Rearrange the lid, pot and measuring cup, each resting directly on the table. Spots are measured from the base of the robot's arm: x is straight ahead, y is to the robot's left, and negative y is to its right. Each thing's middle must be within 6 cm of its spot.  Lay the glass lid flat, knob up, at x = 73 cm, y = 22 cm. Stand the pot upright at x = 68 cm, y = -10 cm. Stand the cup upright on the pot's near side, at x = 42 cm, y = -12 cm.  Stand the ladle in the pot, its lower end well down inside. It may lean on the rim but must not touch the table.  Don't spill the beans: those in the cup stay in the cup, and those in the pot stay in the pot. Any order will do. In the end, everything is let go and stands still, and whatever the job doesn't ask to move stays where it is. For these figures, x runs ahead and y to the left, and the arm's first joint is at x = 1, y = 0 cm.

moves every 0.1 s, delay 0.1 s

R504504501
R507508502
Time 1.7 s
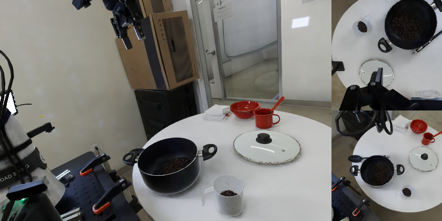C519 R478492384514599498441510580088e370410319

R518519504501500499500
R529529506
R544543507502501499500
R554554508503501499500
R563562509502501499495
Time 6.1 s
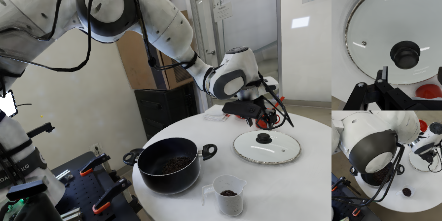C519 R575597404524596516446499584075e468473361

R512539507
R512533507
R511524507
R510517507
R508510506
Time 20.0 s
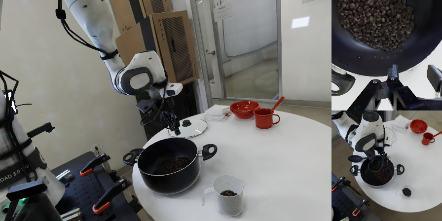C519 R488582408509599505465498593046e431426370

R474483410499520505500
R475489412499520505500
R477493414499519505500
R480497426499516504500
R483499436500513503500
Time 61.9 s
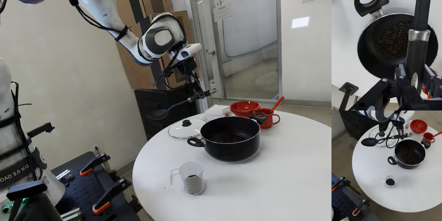C519 R527553419527596496517500599028e423427378

R540491491498500497490
R532494492
R535495492497499498490
R537495492497498498490
R543494492497498498490
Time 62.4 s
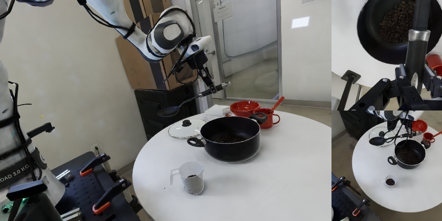C519 R539549415532595495520499598028e427429378

R534495493497498499490
R536495493498498499490
R538495494498498498490
R543494494498498498490
R534496496498497499490
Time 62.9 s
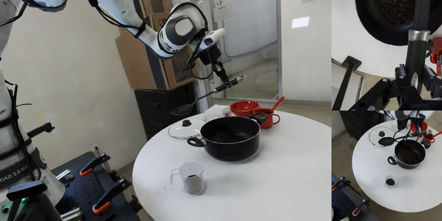C519 R554547411537593492521500598028e433434379

R536498496498498499490
R538499496499498498490
R543499496499498497490
R534501498
R536507498499498498490
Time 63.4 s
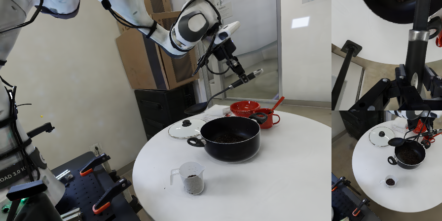C519 R568544407542590490522500597028e439440380

R538513499500498497490
R543517498500498495490
R535515501500498496490
R531524503501498497490
R526533505502498498490
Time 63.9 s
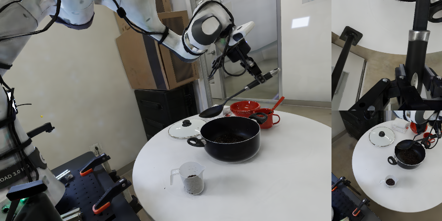C519 R580548403547587487523503597028e446449381

R525541506503498499490
R520533506503498499490
R514536507503498499490
R508538509503498500490
R503544511504499500490
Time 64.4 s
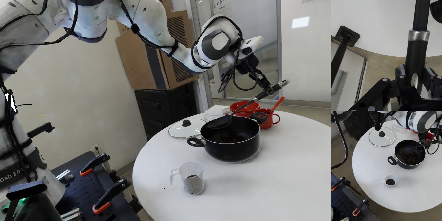C519 R586561401548586486523504597028e452459381

R503534510504499500490
R501534509504499499490
R500530509504500499490
R498529509504500500490
R499522509504500500490
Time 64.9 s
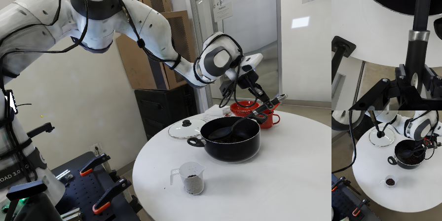C519 R584574402548586486522504598028e454467383

R499519509504500500490
R500516508504500500490
R500514508504500500490
R500511507504500500490
R501510507504500499490
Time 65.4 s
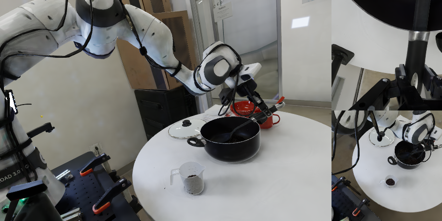C519 R583581403548587486521504598028e454472384

R502509507504500499490
R503509507504500500490
R503510507504500500490
R503510507504500500490
R503508506504500500490
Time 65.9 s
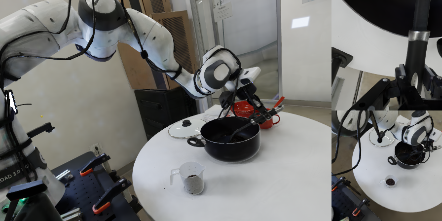C519 R583585403548586486521504598028e455474384

R503505506504500500490
R503502506504501500490
R503501506504501500490
R503500506504500500490
R503501506504500500490
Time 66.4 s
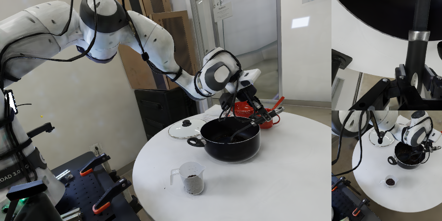C519 R583586403548586486522503598028e455475384

R502501505503500500490
R502501503
R501501502e503499496
Re503498496
hold
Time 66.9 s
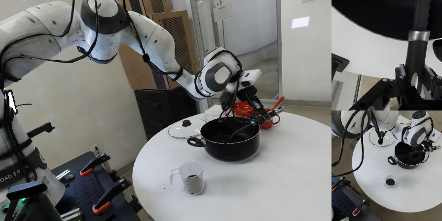C519 R583586404548587489523500597028e455476383

R500499498
R500498499
R499498499
R498498500
R498498500
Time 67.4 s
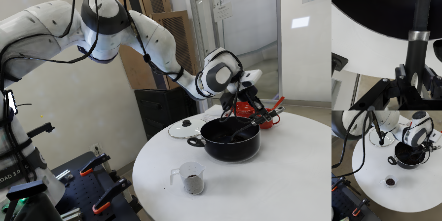C519 R584587404549587489521501598028e456476383

R498498500
R498498499
R499498499
R498499499
R498499499
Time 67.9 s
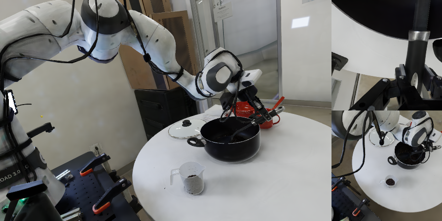C519 R584586405549587489521501598028e456476383

R498500499
R498500499
R498501498
R498501498
R498501498
R498500499
hold
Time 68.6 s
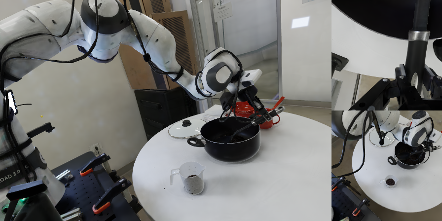C519 R584586404549587489522500598028e456476382

hold
hold
hold
hold
hold
R500500500500500500523
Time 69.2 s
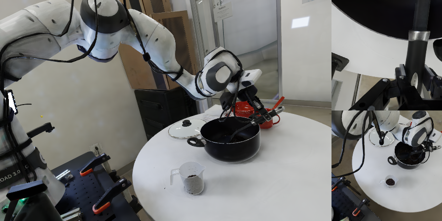C519 R583586404548587489522500598028e456475382

R500500500500500500523
R500500500500500500523
R500501500500500500515
R499501500500500500505
hold
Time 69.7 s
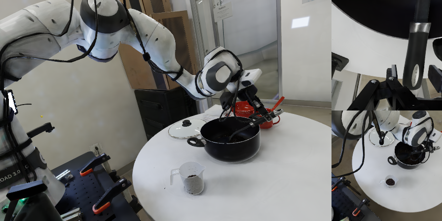C519 R584586404549587489522500598051e456475382

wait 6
R498496500
R496492501
R490480502500500500509
R485469503500500500509
R479453503500500500516
R475441501499499500509
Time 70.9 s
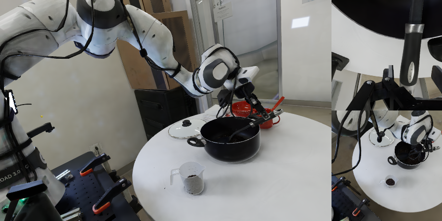C519 R581582406548587490522500598061e454470383

R474434499499499500517
R473431497499500500510
R475437494498500501514
R476445493498500502506
R481460492498500502507
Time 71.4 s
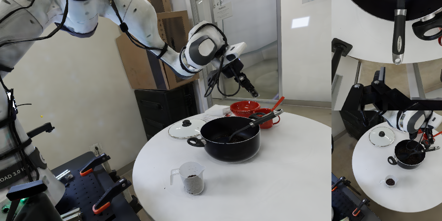C519 R574559409550586491522498598084e445452384

R486472492
R492485491
R497493492497500501500
R500496493497500500500
R502497494497500500500
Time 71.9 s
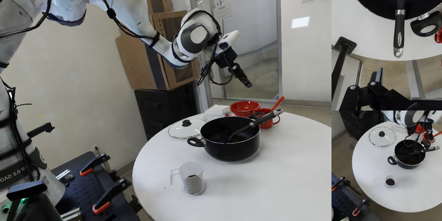C519 R570551409548587491522498598088e440444383

R502496494497499500500
R503496495
R503496496
R502497498
R502498500
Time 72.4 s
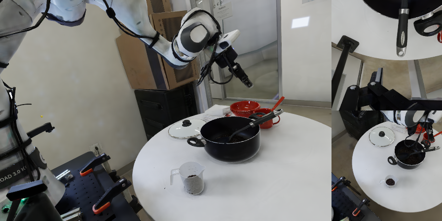C519 R570550407548587489522500598088e440444383

hold
R502499501
R502499501
R502499501
R502500501
